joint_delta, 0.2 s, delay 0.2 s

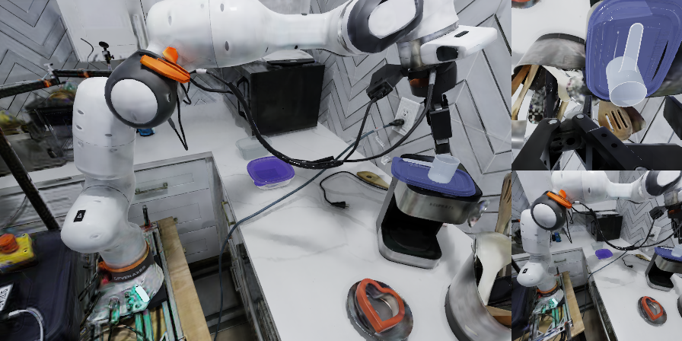R joints -17 18 -7 -69 -9 111 29, 674 -324 347, 26 -32 -91, 78 63 0, 70. Camera 139 -568 602, 35 74 -57, 90 -44 -2

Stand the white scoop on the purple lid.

R496515503480502542496499
